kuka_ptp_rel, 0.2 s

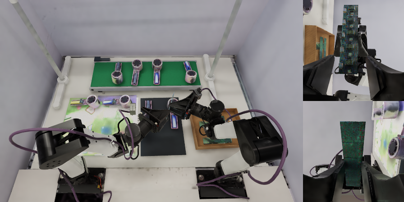R joints 11 90 20 69 -51 91, 276 -88 165, 45 89 -2, -3 -1 -100, 27. L joints -64 93 27 65 -25 -91, 231 -59 169, 79 -62 -3, 3 -1 100, 56. Camera -113 9 851, 52 0 -86, 2 -100 2

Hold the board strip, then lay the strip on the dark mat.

R: GRIP(0.0)
L: GRIP(56.3)
